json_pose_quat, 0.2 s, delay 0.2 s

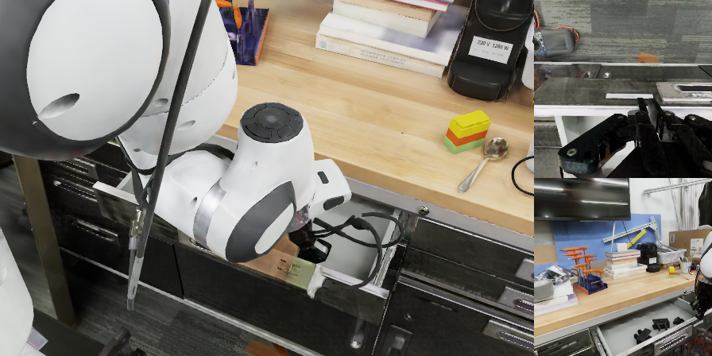R 423 -52 292, 17 -2 -99, -5 100 -3, 5. Camera -32 -257 1012, 60 33 -73, 48 -88 0
{"arm": {"position": [0.423, -0.052, 0.292], "rotation": [0.083, -0.028, 0.996, -0.013], "gripper": 0.005}}

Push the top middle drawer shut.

{"arm": {"position": [0.424, -0.049, 0.245], "rotation": [0.130, -0.028, 0.991, -0.020], "gripper": 0.000}}
